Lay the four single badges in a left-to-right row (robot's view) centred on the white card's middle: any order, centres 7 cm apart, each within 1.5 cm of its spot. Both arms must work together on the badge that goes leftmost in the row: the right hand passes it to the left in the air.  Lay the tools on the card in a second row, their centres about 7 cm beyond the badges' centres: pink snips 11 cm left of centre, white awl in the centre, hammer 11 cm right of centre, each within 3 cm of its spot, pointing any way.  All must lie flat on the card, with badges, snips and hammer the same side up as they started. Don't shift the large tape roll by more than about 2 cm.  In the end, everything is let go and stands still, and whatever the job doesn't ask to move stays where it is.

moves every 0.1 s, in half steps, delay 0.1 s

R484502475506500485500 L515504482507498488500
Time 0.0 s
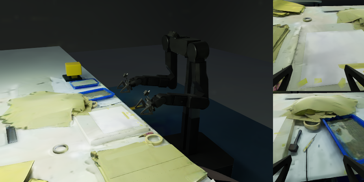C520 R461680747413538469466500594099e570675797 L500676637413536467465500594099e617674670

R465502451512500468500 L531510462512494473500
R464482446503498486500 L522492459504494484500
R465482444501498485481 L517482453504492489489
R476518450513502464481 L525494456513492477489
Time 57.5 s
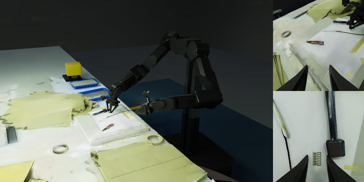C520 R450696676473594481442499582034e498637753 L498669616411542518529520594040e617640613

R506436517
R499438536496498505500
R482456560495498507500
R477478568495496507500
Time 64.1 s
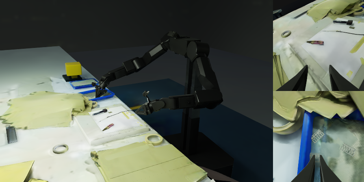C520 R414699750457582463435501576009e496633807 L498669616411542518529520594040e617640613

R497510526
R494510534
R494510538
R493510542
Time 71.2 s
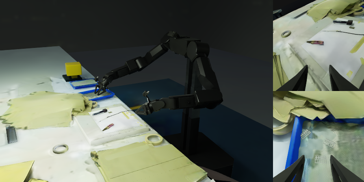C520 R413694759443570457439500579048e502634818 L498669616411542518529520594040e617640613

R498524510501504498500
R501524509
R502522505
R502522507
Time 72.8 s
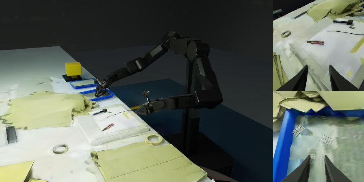C520 R411700761442570458441500581026e502635815 L498669616411542518529520594040e617640613

R502504501
R501504503
R502504501
R501504503
R502504501
R502504501
R502504501
R502504501
R502504501
R502504501
R502504501
R511478510
R521454518
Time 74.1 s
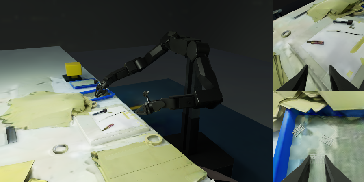C520 R411700761443571458441500581026e502635816 L498669616411542518529520594040e617640613

R537436509500494504500
R534418495498492510500
R524418451492488510500
R520430424492488510500
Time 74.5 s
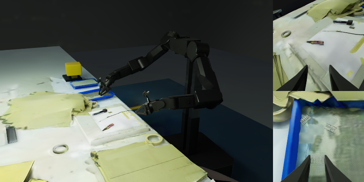C520 R420696762447574460439500580026e506635823 L498669616411542518529520594040e617640613

R517446421493490508500
R512460438493490508500
R512464438495490509500
R517468438498492506500
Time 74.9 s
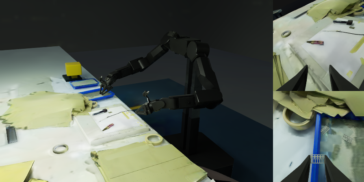C520 R424690751448573456436501577026e506637821 L498669616411542518529520594040e617640613

R524466417496488505500
R518464428495488509500
R515462435495490509500e500516477
R513462437497492507500e499518474
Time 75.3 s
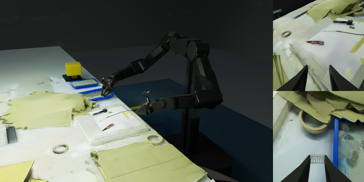C520 R429690740451574454432500573026e506639817 L498669616411542518529520594040e617640613

R519458415492492505500
R514458435493492508500
R509456441495492509500
R512460438497492507500
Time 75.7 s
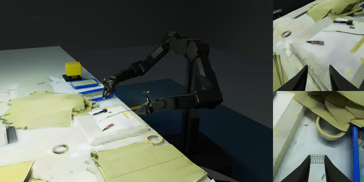C520 R433689728453573451429501571026e505643811 L498669616411542518529520594040e617640613

R521458416495488509500
R514454428493490508500
R508454439493492508500
R508456439495492509500
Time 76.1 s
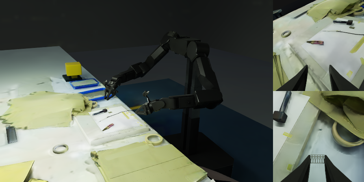C520 R438689717456573449426502567026e504645804 L498669616411542518529520594040e617640613

R517458421495490507500
R511458436495492507500
R509462441495492509500
R507466441497494509500
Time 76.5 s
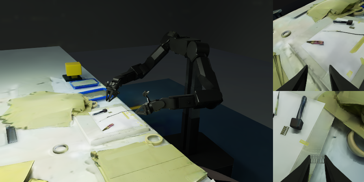C520 R443687705458573446422502563026e503646797 L498669616411542518529520594040e617640613

R516468423495492507500
R510468438493492506500
R504474448496494505500e499504463
R502480449498494506500e498504459
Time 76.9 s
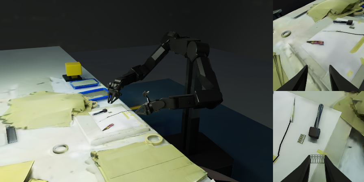C520 R448686693460573444419501559026e503647789 L498669616411542518529520594040e617640613

R512476428494494504500
R503468446495496507500
R499470451495494507500
R501478447498494506500
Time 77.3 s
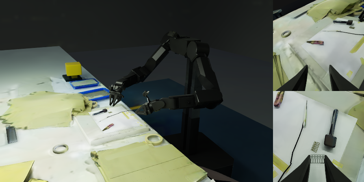C520 R453687682463573442416502555026e503649780 L498669616411542518529520594040e617640613

R511480430498492506500
R509474441495494507500
R504474448496494505500
R502480448496494505500
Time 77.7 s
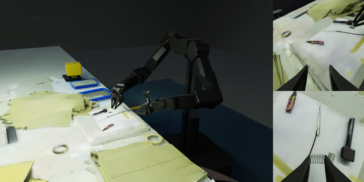C520 R457687671466573440414502550026e503648771 L498669616411542518529520594040e617640613

R506478432496494505500
R508476443496494505500
R505476446496494505500
R501480445498494506500
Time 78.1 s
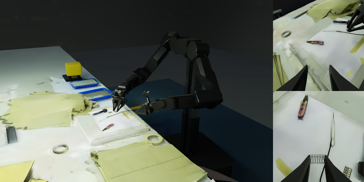C520 R461688659469572438411502546026e503646762 L498669616411542518529520594040e617640613

R508482433498494506500
R507476447496494505500
R501478462496496505500
R491482467498498506500
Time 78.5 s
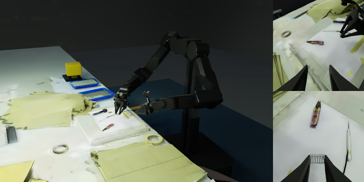C520 R466688649472572437409502542026e504644752 L498669616411542518529520594040e617640613

R485498471
R487502472496498505500
R481508489
R476508502
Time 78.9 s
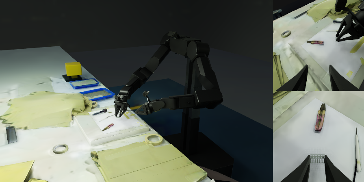C520 R466691643473572436409502541026e505642747 L498669616411542518529520594040e617640613

R479500499
R484492492496500505500
R486486491496500505500
R486486493
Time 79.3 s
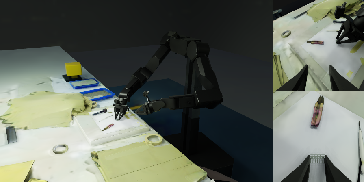C520 R465696644473573437409502541026e505641745 L498669616411542518529520594040e617640613

R485490494e487482495
R486490497e486482497
R485494501
R483494505
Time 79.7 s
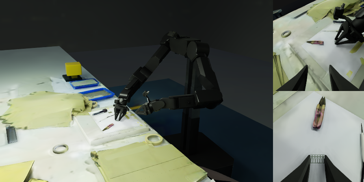C520 R466696643472572436409501541026e504639743 L498669616411542518529520594040e617640613

R485496505
R483494505
R483492505
R483494505
R483492505
R483492505
R483494505
R483494505
R483492505
R483492505
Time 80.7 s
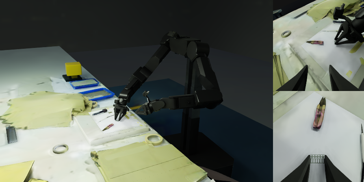C520 R465696642472571436408501540026e504639743 L498669616411542518529520594040e617640613

R483492505
R483492505
R483492505
R483492505499502502524
R483492505499502502524
R483492506499504502515
R479494511
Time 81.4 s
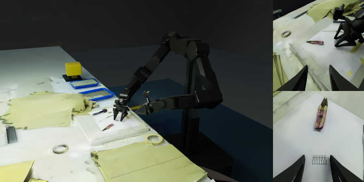C520 R466696642472571435408501540048e504639743 L498669616411542518529520594040e617640613

R485494507
R486494508
R486494508
R495474519
R505454532
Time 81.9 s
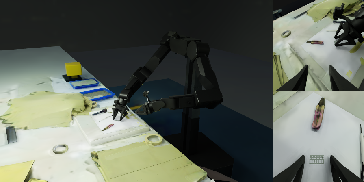C520 R464696643471572437409500542048e504639745 L498669616411542518529520594040e617640613

R508436541493500502500
R522436538492500499500
R509446540492504499500
R493458542492508499500
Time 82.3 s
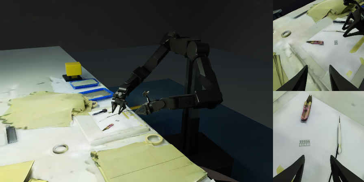C520 R462688655468573440411499546048e501642757 L498669616411542518529520594040e617640613

R484472548497510497500
R483482551498512495500
R479482550495512496500
R479484552497512497500
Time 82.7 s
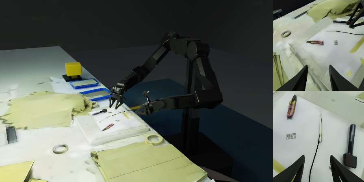C520 R456684667463574444416500555048e500644767 L498669616411542518529520594040e617640613

R490488533497508497500
R491488531497508497500
R488490538498512495500
R477490556498514495500
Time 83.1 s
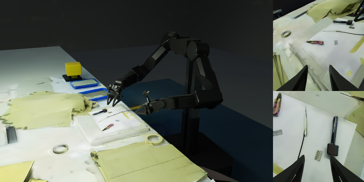C520 R450683677460576449422500562048e499644774 L498669616411542518529520594040e617640613

R485492539497508497500
R486492533496508499500
R486492537497512497500
R478492554500514496500
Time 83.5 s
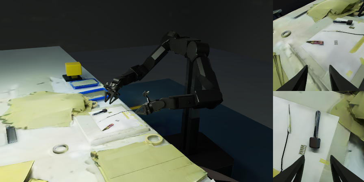C520 R444683687456577453428501569048e499644780 L498669616411542518529520594040e617640613

R484494539499510497500
R485492535497510497500e510510519
R486494537498512495500
R475494550499516497500
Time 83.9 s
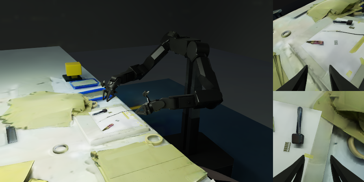C520 R439683698455579459435502576048e499644785 L498669616411542518529520594040e617640613

R482494538500510500500
R482494538498510499500
R480494544499512497500
R472496558501514496500
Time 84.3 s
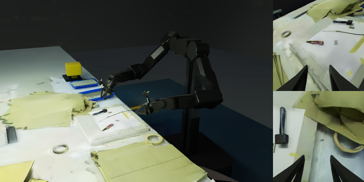C520 R433682708452580464443502582048e500644789 L498669616411542518529520594040e617640613

R481498540499510497500
R479496535499510497500
R475498544500514496500
R466498562501518496500
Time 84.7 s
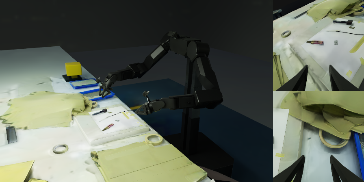C520 R428682717451582470450502587048e499643793 L498669616411542518529520594040e617640613

R474496546501512498500
R475494540499512497500
R469492542500514496500
R459490559501518496500
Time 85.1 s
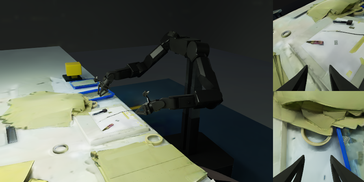C520 R423684728450584476459501591048e499642797 L498669616411542518529520594040e617640613

R469490544500512500500e500498506
R474494542498510499500e502500507
R473498543499512497500
R468502558501514496500
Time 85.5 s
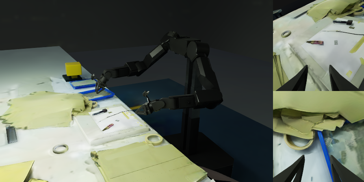C520 R416682739449584482468501595048e498640799 L498669616411542518529520594040e617640613

R473496543499510497500
R469492542498510499500
R467496543499510497500
R463498559501512498500
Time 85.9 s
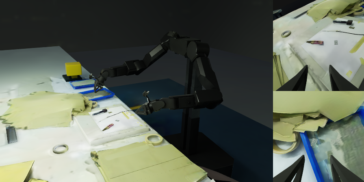C520 R411683749451586487475500597048e497638801 L498669616411542518529520594040e617640613

R473494545500510500500
R477506532499508497500
R478514520498506499500
R478514520498506499500
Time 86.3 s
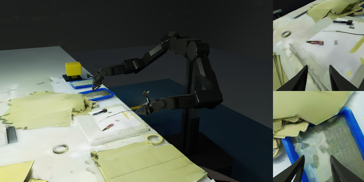C520 R405684760450586492482498598048e496635803 L498669616411542518529520594040e617640613

R489520500
R494522487
R498522476
R500518466
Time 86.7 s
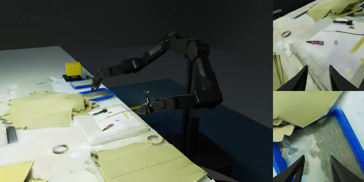C520 R402688765450587495485497599048e495633802 L498669616411542518529520594040e617640613

R500514466494498498500
R500506470
R500506470
R502508467
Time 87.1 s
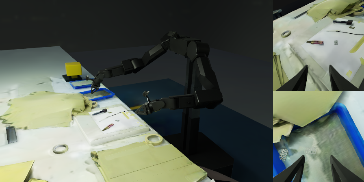C520 R402691764451587495486498599048e494633800 L498669616411542518529520594040e617640613

R502512465
R502508465
R501502468
R501498468
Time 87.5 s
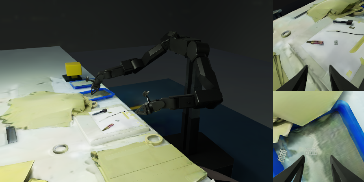C520 R402693764451587495486498599048e494634798 L498669616411542518529520594040e617640613

R501496468
R504498467
R503498469
R502496473
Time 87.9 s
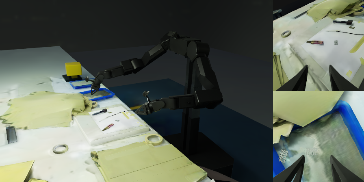C520 R402693762451587494485498599048e494634798 L498669616411542518529520594040e617640613

R499496485
R498496495
R499498497
hold
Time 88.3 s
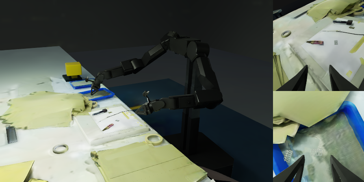C520 R402693760451587493484499599048e493634797 L498669616411542518529520594040e617640613

hold
R498510495
R496522494
R499522497
R502524507
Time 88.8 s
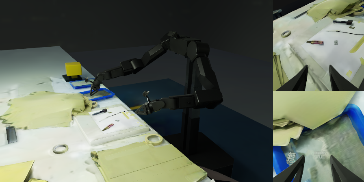C520 R401694758450586491483500599048e493634795 L498669616411542518529520594040e617640613

R498522510
R500518506
R501516503
R501516503
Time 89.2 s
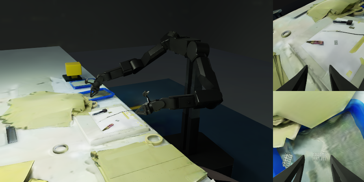C520 R401697758450586492484500599048e492633793 L498669616411542518529520594040e617640613

R502518505
R504518506
R502516505
R502514505
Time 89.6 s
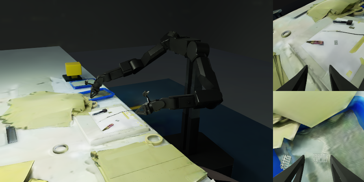C520 R401699758450586492484500599048e492633792 L498669616411542518529520594040e617640613

R502512505
R502510505
R502510505503500499472
R504510506503500499472
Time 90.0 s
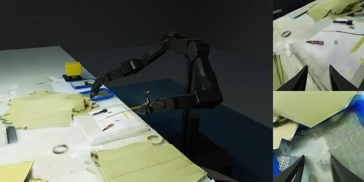C520 R400700759450586492484500599042e492633791 L498669616411542518529520594040e617640613

R505510504503500499485
R505510504503500499495
R506510502503498497495
R505508504503500499495
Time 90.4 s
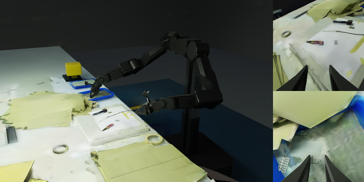C520 R400700758450586492484500599026e492633791 L498669616411542518529520594040e617640613

R505508504503500499505
R503504503
hold
R501504503
hold
R501504503
R501502503
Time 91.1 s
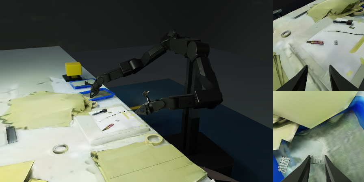C520 R400700758450586492484500599026e492633792 L498669616411542518529520594040e617640613

R501502503
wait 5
R509476505
R516452508500498500500
R522430491497490507500
R522412480497488509500
R523420444495482513500
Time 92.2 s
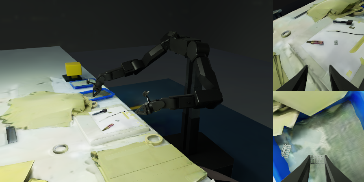C520 R407696759455589493483499599026e495636797 L498669616411542518529520594040e617640613

R523440427495482513500
R529464428497482507500
R531474428497482507500
R532474418495482507500
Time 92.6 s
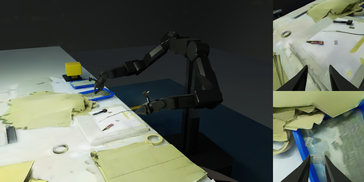C520 R412688749453587488474499597026e497638800 L498669616411542518529520594040e617640613

R536476413496480505500
R523478438496486505500
R522476442495488507500
R527478438498486506500
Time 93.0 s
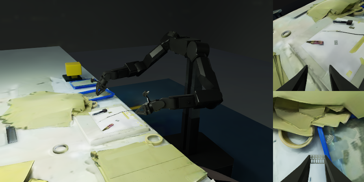C520 R418687738454587483465500594026e498640797 L498669616411542518529520594040e617640613

R537478418496480505500
R527478433494486504500e508516478
R524476441496488505500e508516478
R528478436494488504500
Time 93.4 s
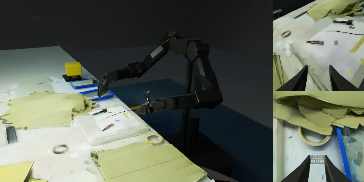C520 R423686727455587479457499590026e498642793 L498669616411542518529520594040e617640613

R532472425493484506500
R524472441493486506500
R526478441496486505500
R529482438496486505500
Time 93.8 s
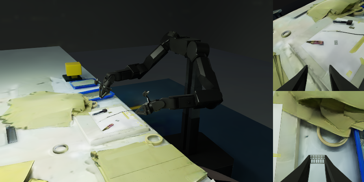C520 R428684716456586475450501587026e499644788 L498669616411542518529520594040e617640613

R536480420495482507500
R526478437495486507500
R525480443496486505500
R524482441496486505500
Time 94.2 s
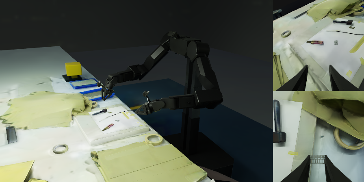C520 R435685706458586471443501582026e500645783 L498669616411542518529520594040e617640613

R533482423496482505500
R525484439496486505500
R518482447496488505500
R516484446496488505500
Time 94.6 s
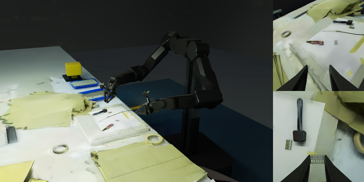C520 R442685695462586466435501576026e500646777 L498669616411542518529520594040e617640613

R526484429496484505500e505502457
R522482442496488505500e504504465
R520484446494490504500
R518490447496488505500
